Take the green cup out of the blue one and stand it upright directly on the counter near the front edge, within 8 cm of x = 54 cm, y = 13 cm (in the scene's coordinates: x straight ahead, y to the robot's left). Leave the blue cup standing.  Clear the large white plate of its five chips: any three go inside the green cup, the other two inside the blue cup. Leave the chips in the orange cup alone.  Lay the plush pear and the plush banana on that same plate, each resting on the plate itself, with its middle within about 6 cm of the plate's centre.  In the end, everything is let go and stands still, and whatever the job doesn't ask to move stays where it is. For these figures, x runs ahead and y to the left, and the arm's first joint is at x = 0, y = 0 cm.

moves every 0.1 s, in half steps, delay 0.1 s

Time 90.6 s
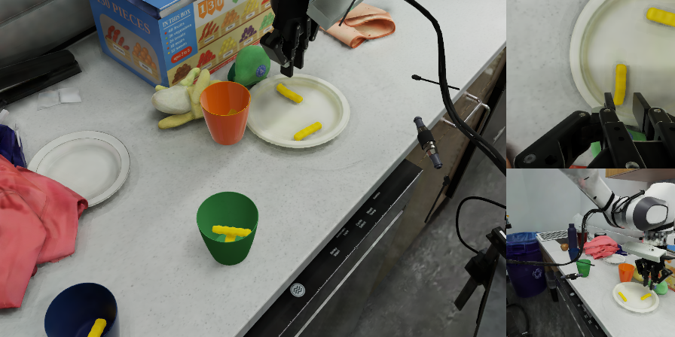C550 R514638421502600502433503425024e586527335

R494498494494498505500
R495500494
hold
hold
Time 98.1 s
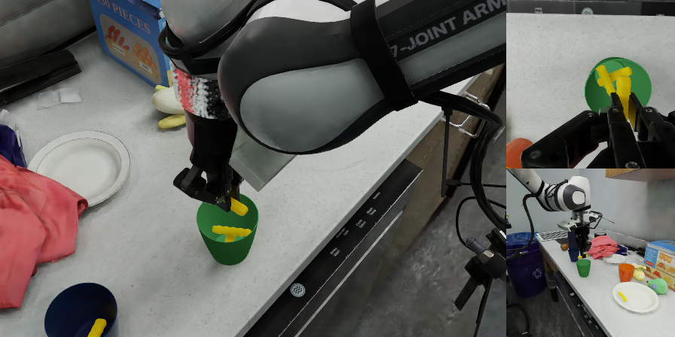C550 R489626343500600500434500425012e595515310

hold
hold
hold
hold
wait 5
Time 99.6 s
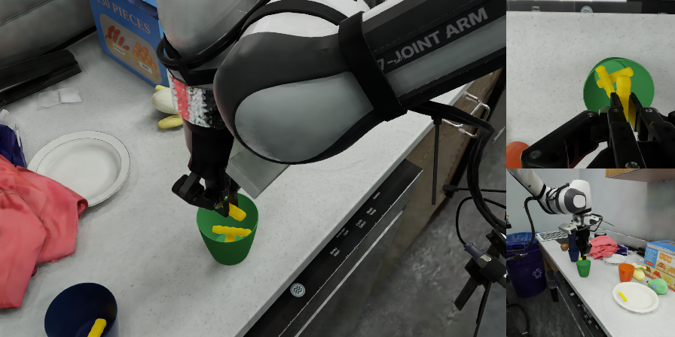C550 R488630343501600499434500425012e593516311

R502538499
R504528499
R504524499
R504524499
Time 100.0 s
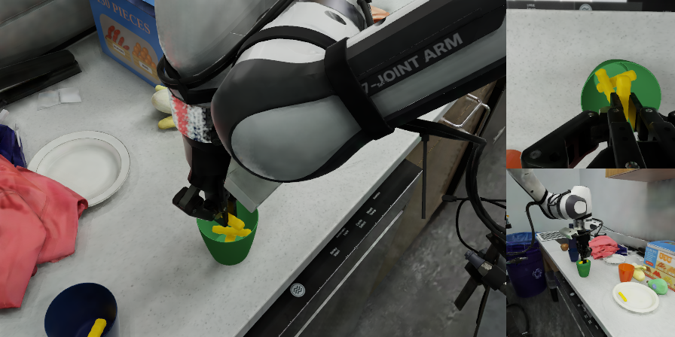C550 R488635343501600499434500425012e591517312

R504526499
R504528499
R504524499
R504518499
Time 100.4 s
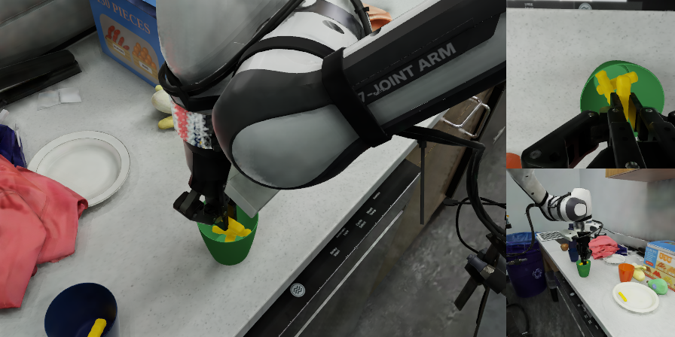C550 R488637343501600499434500425012e590517312

R504512499502500501514
R504510499502500501509
R504508499502500501508
R504506499
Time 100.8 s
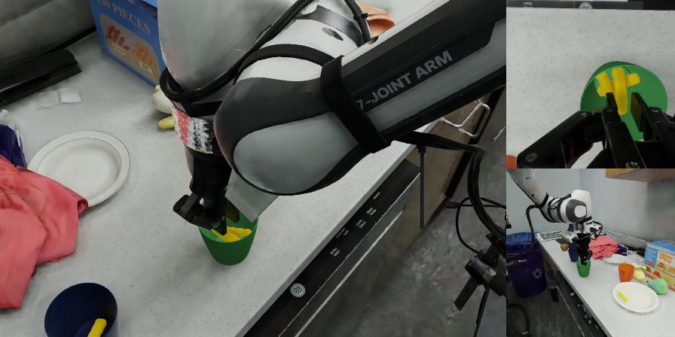C550 R488638344501600500434500425020e589517313

R502504499
hold
hold
hold
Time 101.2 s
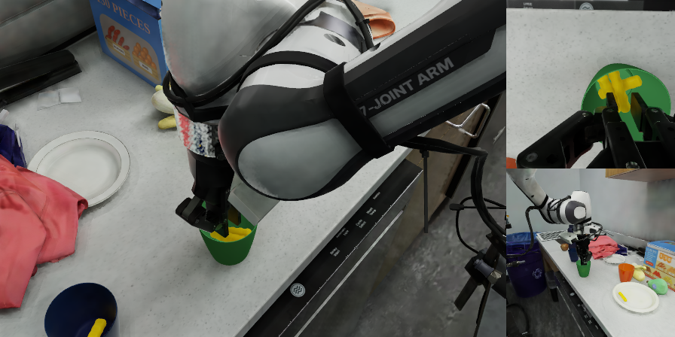C550 R488639343500600500434500425020e590517312

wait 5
R501484498
R500470500
R502434501
R504402501
R514396515499492498500
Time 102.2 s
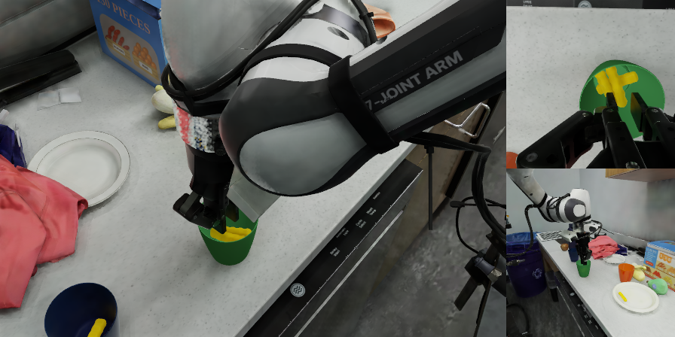C550 R488634343499600501434500425020e592516312

R525402528499482498500
R547434565499454496500
R568464600497430495500
R582488628498410493500
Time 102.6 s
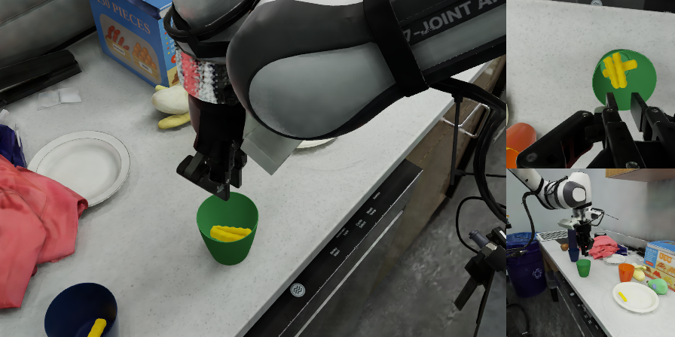C550 R491622350498600502448500415020e598514311

R594502638498400493500
R595516634495396494500
R594524625495396494500
R588542621495398496500
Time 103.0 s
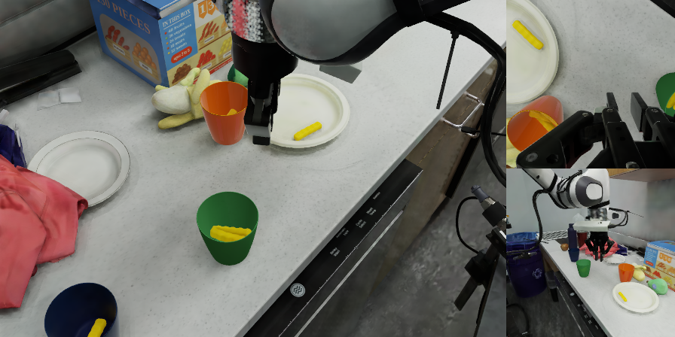C550 R504623372500600502495502400020e600514315

R583560624496402499500
R569574615496410501500
R558582606495418503500
R537568576495438503500
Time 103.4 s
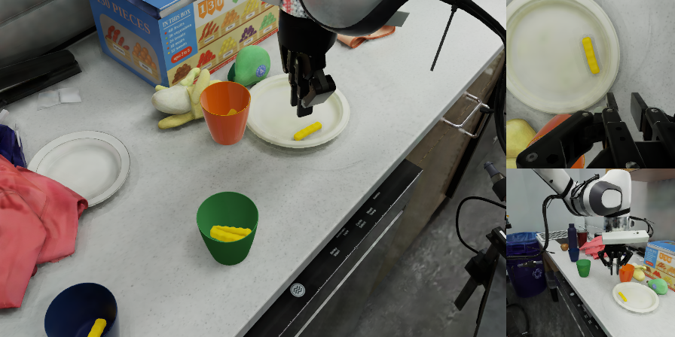C550 R518632391502600502540501409020e600515319

R519552554495454503500
R504528528494472505500
R491512514496484505500
R489502509496492505500
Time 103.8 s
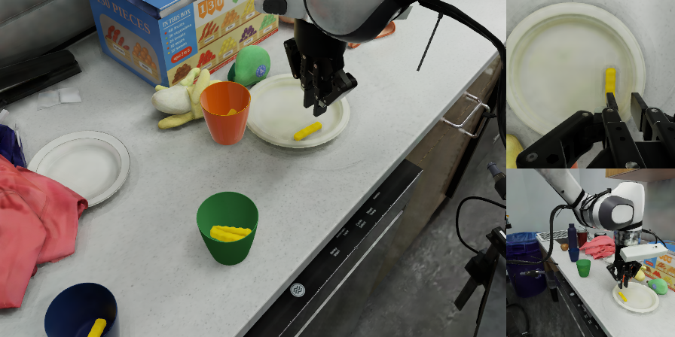C550 R522638396502600502556500417020e597517323

R489498507496494505500
R489500507496496505500
R489500507496496505500
R491500508
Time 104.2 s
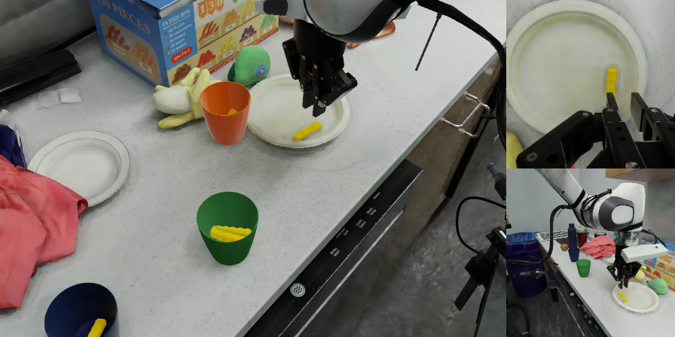C550 R521638396501600501557500418020e597517323

R493500508
R496502507
R497502503
R499502502
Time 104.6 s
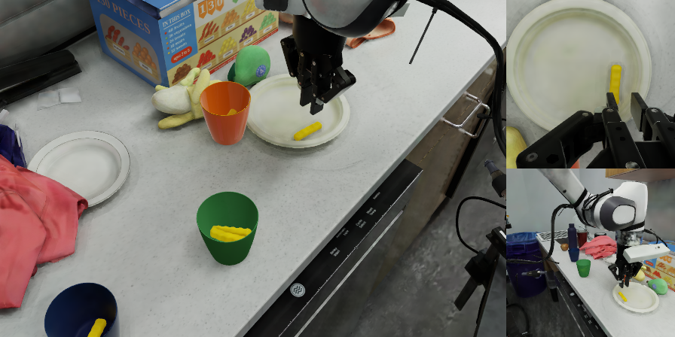C550 R521638397500600500558500418020e597517324

hold
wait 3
R502508499
R504518499
R506536500
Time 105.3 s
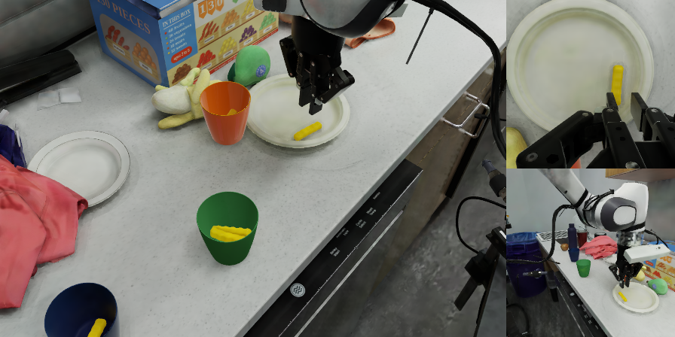C550 R520639398500600500558500418020e596518324

R506546500
R506552500500502500500
R507542498
R506536495
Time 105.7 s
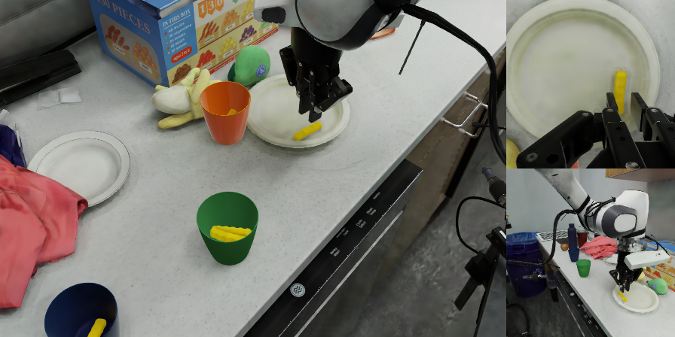C550 R521645398501600499557499418020e594519326

R506528495
R504524495
R506524494
R506518494
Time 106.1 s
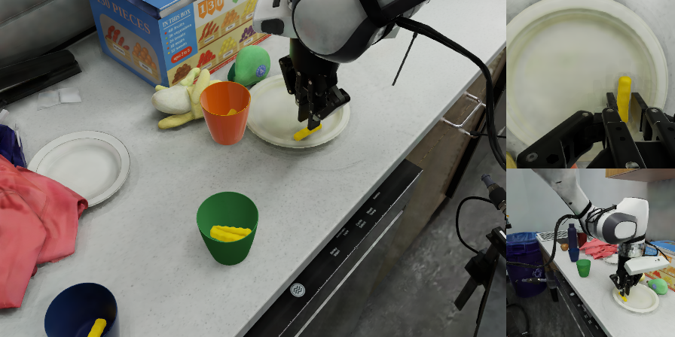C550 R521648399501600499557499418020e592520328

R507518492
R507518492
R505518491
R505514491
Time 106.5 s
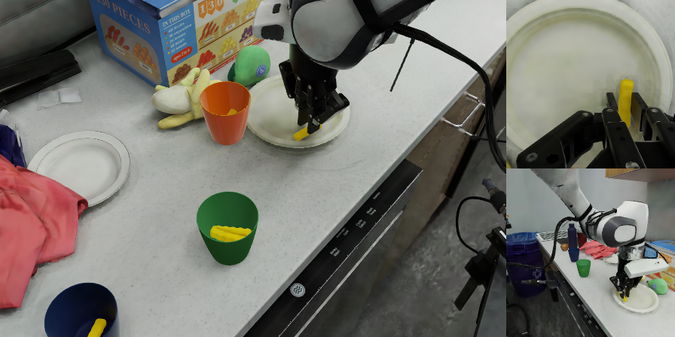C550 R521650399501600499557499418020e591521328

R505510491
R505506491
R505504491
R505502491
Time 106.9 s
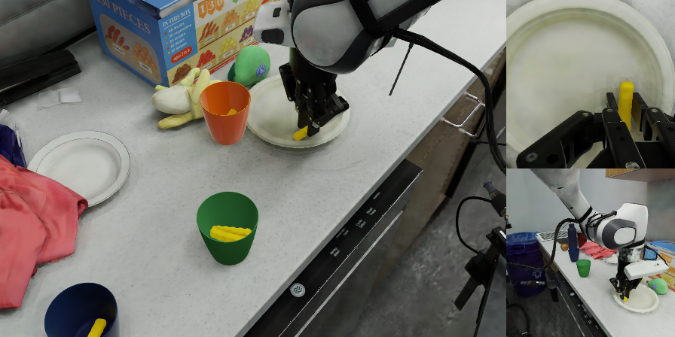C550 R521652399501600500557499418020e591521329

R504500493
R502498492
R502498492
R502498492
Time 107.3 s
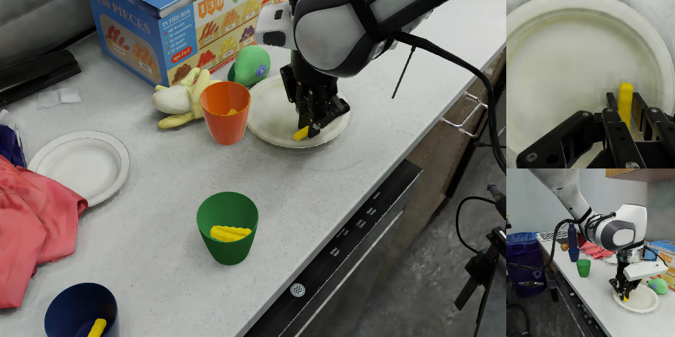C550 R521652398500600500557500418020e591521328

R502498494
R501498496
hold
hold
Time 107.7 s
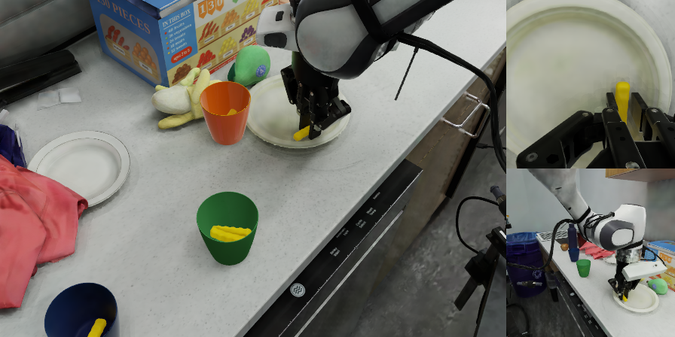C550 R521652397500600500557500418020e591521328

hold
hold
R499498502500500500480
R499498502500500500480
R499498502500500500484
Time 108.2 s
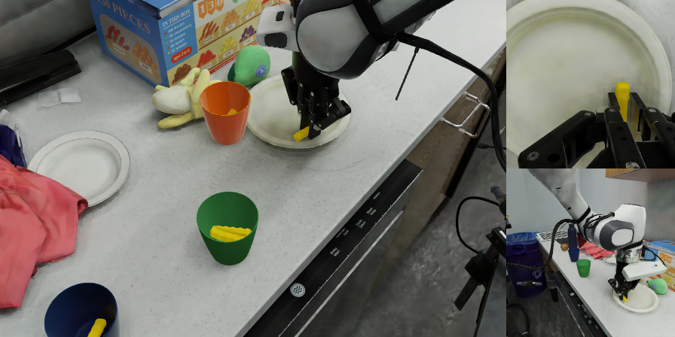C550 R521652397500600500557500418014e591521328

R499498502500500500490
R499486502500500500490
R500474500500500500490
R497438497
R498406493
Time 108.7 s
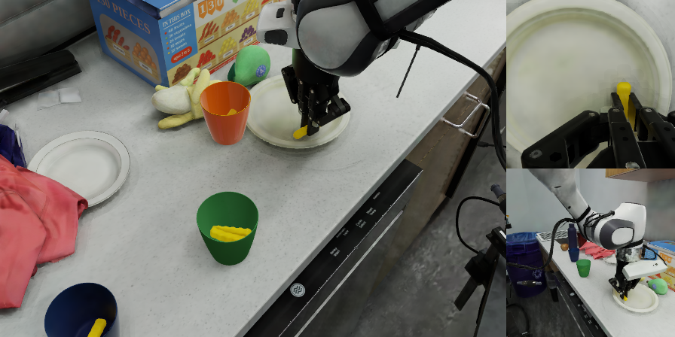C550 R521650398499600500557501418011e593519327

R483374472
R467354457
R439372425
R420398400502502494490
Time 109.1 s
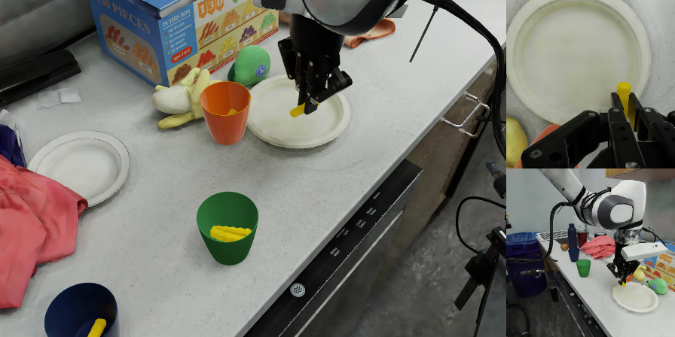C550 R516631392497600499558501418011e599516321

R406442383502502492490
R399476379503502490490
R396496380503504490490
R395504386503504490490
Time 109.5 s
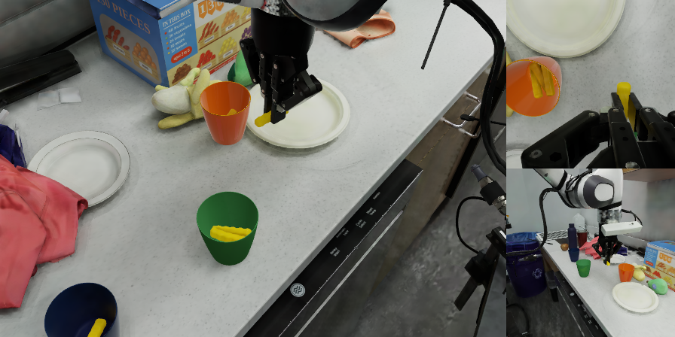C550 R501623371496600499559501419011e600514315

R392506389503504490490
R389508393503504490490
R384510393503504490490
R382510393504504493490
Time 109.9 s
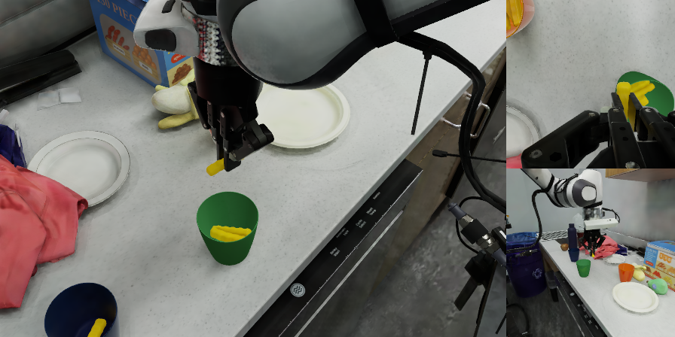C550 R486622351497600498559500419011e594516313

R380512394504506493490
R378514392504506493490
R377518391505504491490
R374520392505504491490
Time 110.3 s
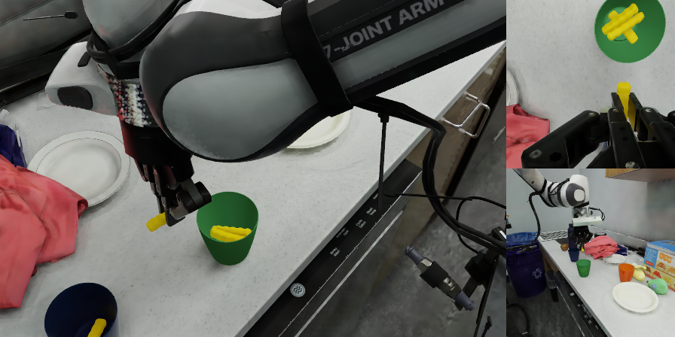C550 R470622331497600498559500419011e584520311

R383524404505504491490
R390526416506506494490
R415526445506506494490
R435524466506506494490
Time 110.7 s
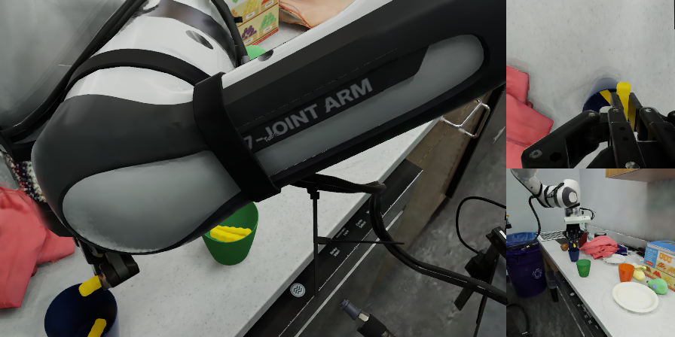C550 R455624314497600497559499419011e574526310

R457518491506506494490
R474514504506504494490
R484512512508504494490
R490512512508504494490
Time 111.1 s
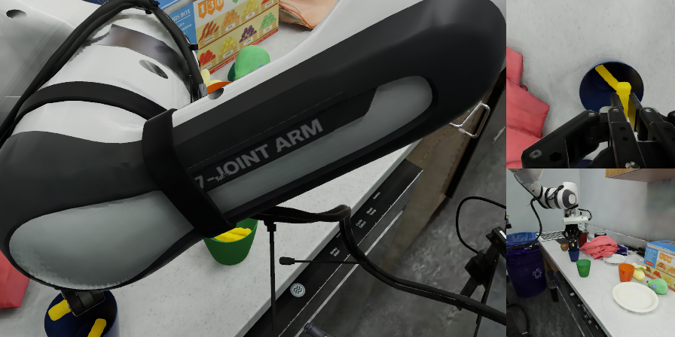C550 R451625311497600497558499419011e570530309

R493512510508504494490
R493512510506504494490
R492512506506504494490
R493510504503502497490
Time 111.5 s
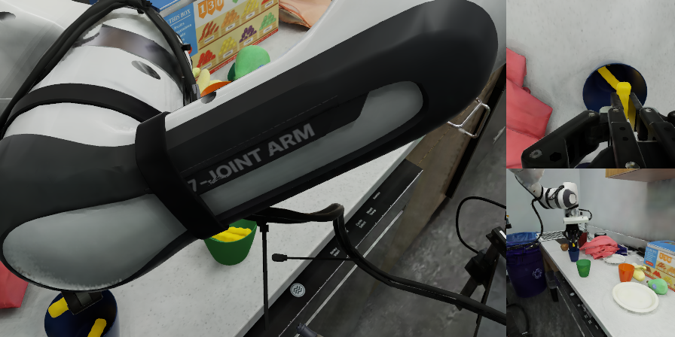C550 R451625312499600499557499418011e568531309

R493506502
hold
R501496504
R503496503
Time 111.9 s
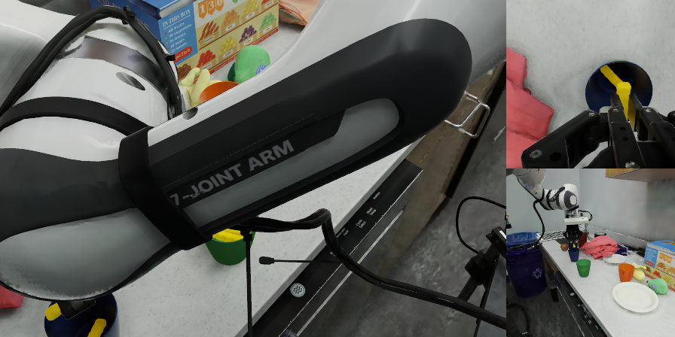C550 R449627312500600499557500418011e567532309

R504496501
R506498500
R506498500
R506498500
R506498500
R506498500
R504498499
R507506498
R508516494
R508536494
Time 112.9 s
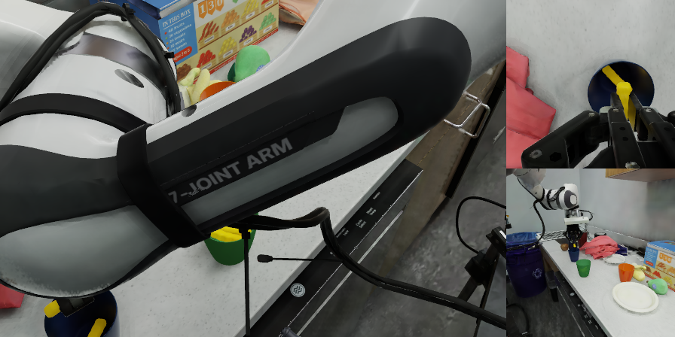C550 R450627313500600500557500418011e567532309

R506550495
R499554498
R492544498
R488540498
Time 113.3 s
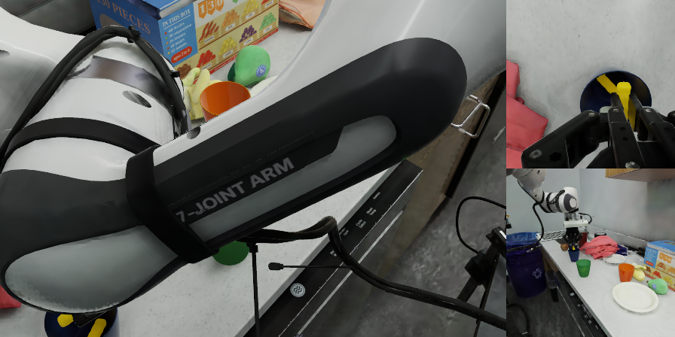C550 R452632312502600500557498418011e566533309

R485538500
R485536500
R485536500
R485530500
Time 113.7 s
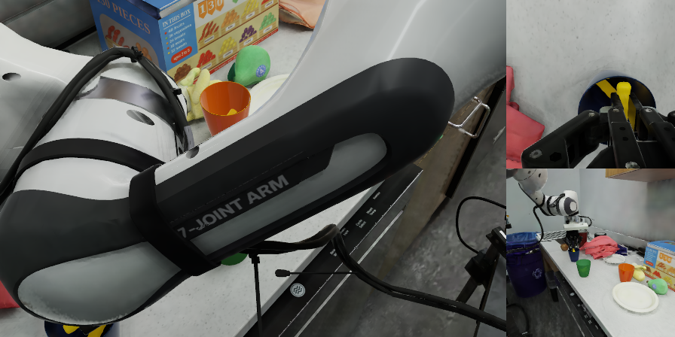C550 R452635312502600499557498418011e566533309

R485530500
R485530500
R485530500
R485526500
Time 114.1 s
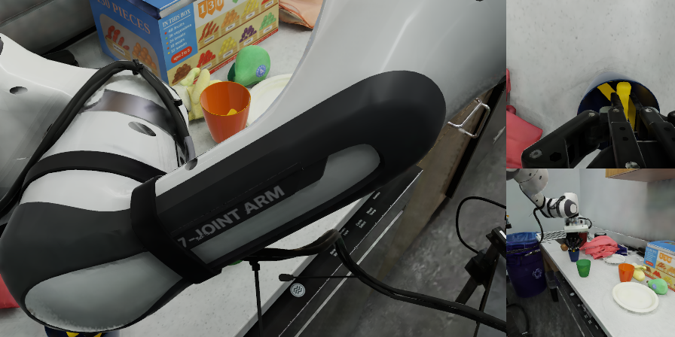C550 R452638312502600499557498418011e565534309

R485522502
R485518502503500505514
R485514502503500505510
R485514500501500504509
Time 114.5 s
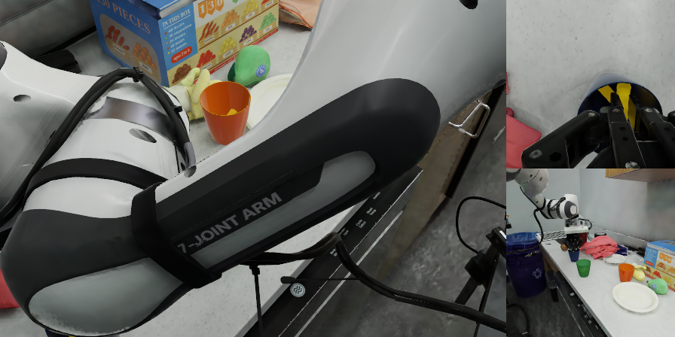C550 R452639312502600500557498418020e564535309

R485514500
R487512500
R491510501
R496504501
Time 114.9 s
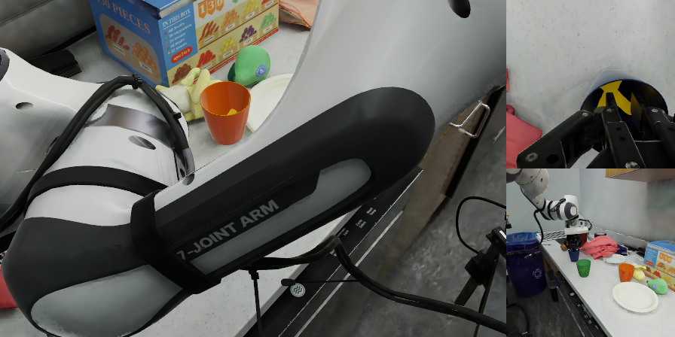C550 R451641312501600500557499418020e564535309

hold
hold
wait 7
R500484500
R500472500
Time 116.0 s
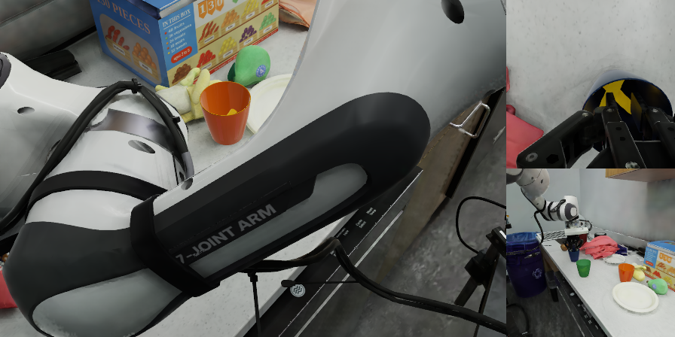C550 R450641312500600500557500418020e564535309

R502440501
R506410500
R516404515498500499500
R526408531
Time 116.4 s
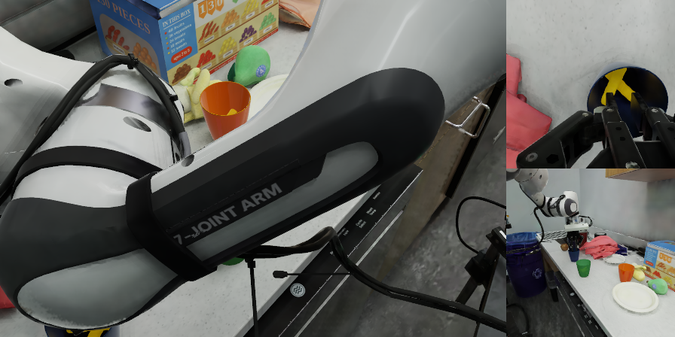C550 R448631313498600501557502418020e566533310

R544440568494498506507
R557472599488496511507
R575496625485494516510
R583508640483494522505
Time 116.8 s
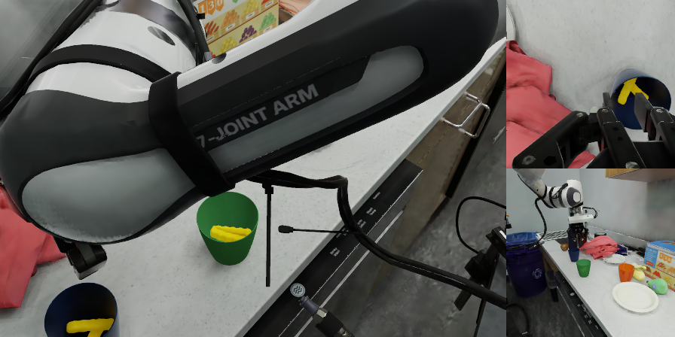C550 R452622327492600499556503417029e573528313

R588508644482494524508
R589504640484494526505
R586500635484494526509
R582498634485494529505
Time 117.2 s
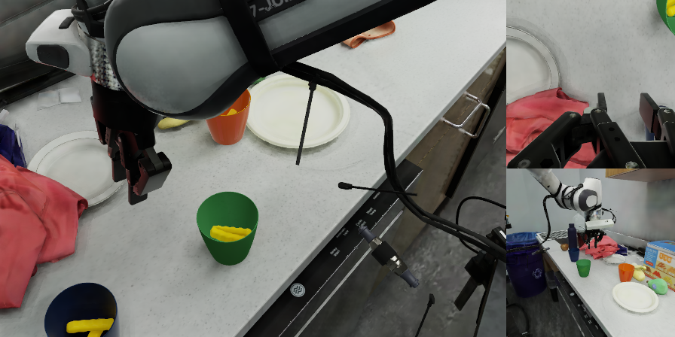C550 R461623350482598492556504418038e581523319

R578498635485494529509
R574500635487494529505
R570500639487494529511
R566500639487494529506
